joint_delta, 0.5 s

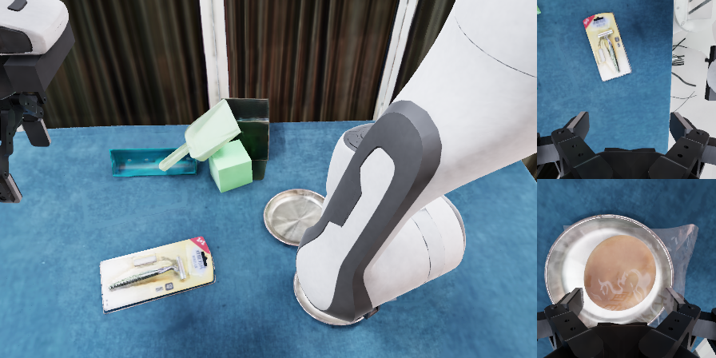R joints 14 7 5 -166 -5 173 36, 318 -134 27, 0 0 -100, -84 -54 0, 85. L joints 0 -41 1 -154 1 111 46, 321 254 312, -2 1 -100, -100 2 2, 85. Camera -48 2 669, 70 -4 -72, -4 -100 2

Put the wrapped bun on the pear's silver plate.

R501500500501504498503489
